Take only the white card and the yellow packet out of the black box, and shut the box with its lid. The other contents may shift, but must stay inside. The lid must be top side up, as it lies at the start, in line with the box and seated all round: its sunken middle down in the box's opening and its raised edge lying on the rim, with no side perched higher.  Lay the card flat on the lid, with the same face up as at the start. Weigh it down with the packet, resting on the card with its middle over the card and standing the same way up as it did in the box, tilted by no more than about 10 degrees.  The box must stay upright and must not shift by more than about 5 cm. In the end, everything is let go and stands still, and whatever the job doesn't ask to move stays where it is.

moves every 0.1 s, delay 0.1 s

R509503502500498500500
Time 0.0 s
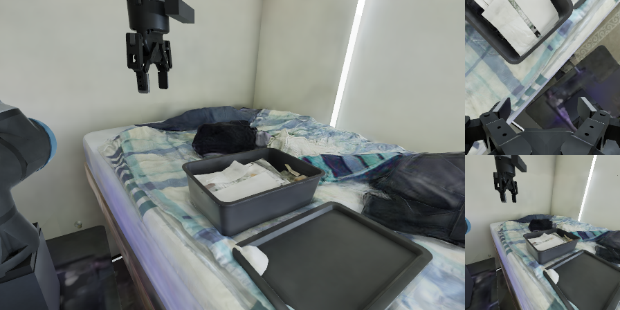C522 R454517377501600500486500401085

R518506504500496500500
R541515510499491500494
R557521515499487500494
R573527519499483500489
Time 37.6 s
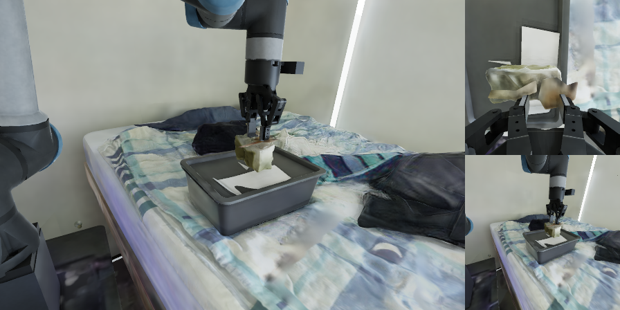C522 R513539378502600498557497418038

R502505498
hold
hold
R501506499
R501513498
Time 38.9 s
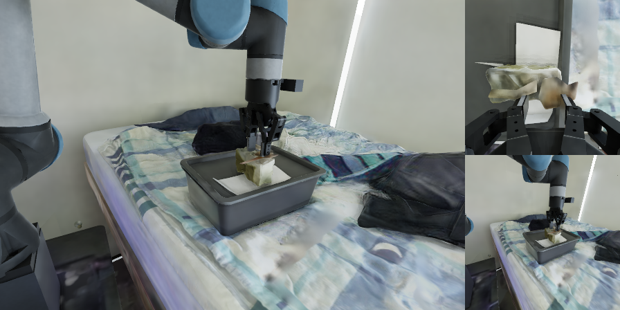C522 R514548377502600498557497418046

hold
hold
hold
R500491500
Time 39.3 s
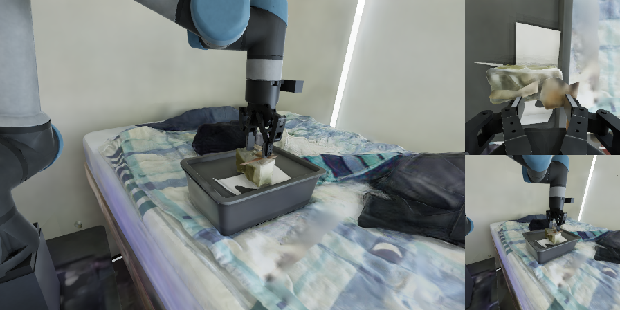C522 R514548377502600498557497418052

R501483500
R498468498
R495459496
R481460487501501500513
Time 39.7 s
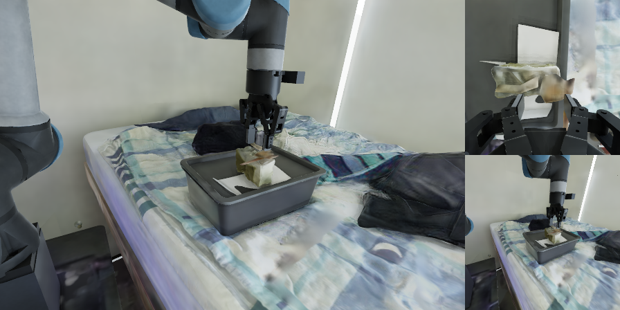C522 R513541377502600498557497418052

R470468480501501501513
R457476472501501501528
R452478469501501501517
R460485474501501501520
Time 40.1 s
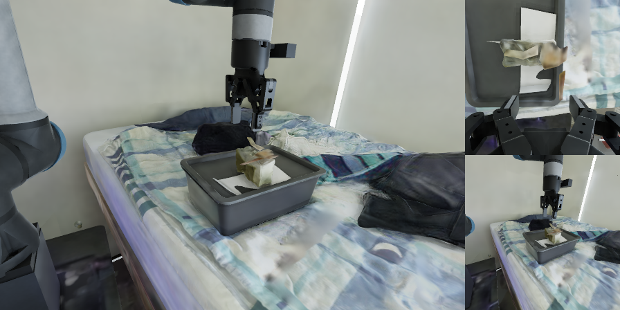C522 R502530369501600499556499417071

R472490482501501501509
R489496493501500500505
R495498497
hold
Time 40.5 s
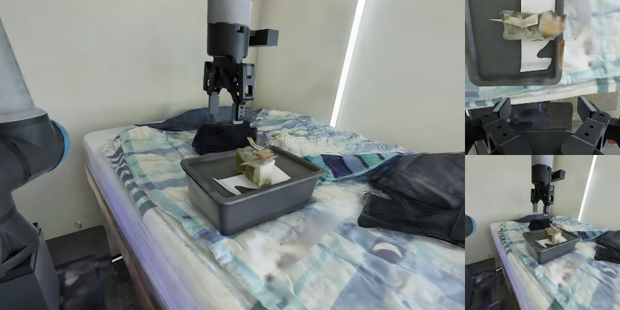C522 R493526363500600500556500417085

hold
hold
hold
hold
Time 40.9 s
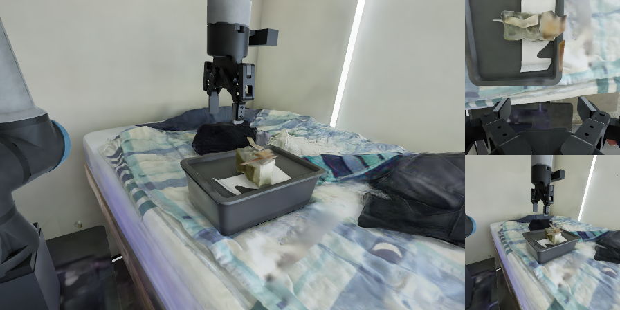C522 R493526363500600500556500417085

hold
hold
hold
hold
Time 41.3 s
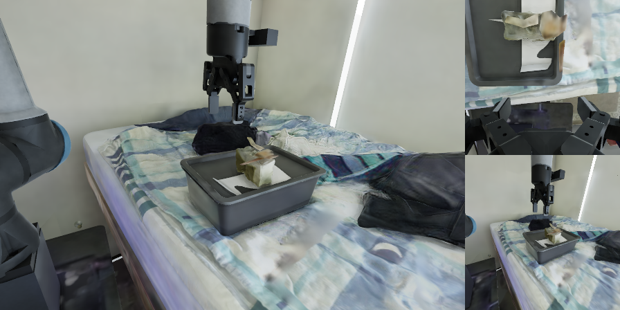C522 R493526363500600500556500417085

hold
hold
hold
hold
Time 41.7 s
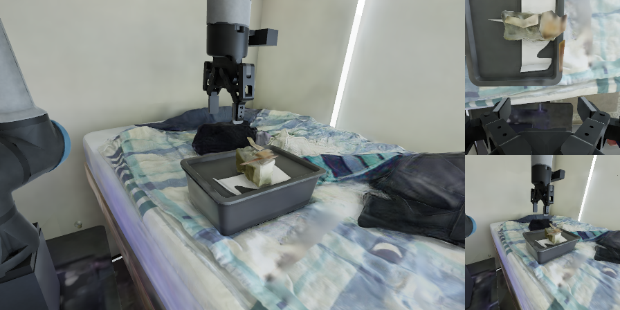C522 R493526363500600500556500417085

done
